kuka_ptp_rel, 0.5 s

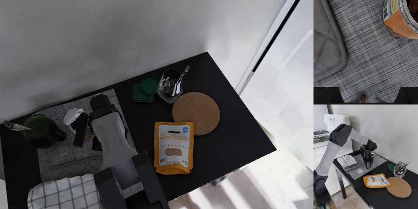R joints 3 128 94 -50 -8 -61, 424 12 22, 9 15 -98, 90 -43 2, 30. Camera 152 -6 780, 44 -18 -88, -37 -93 0

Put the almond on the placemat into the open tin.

PTP_REL {A1 -0.06, A2 -0.42, A3 -0.67, A4 0.27, A5 -0.15, A6 -0.36}
GRIP(25.0)
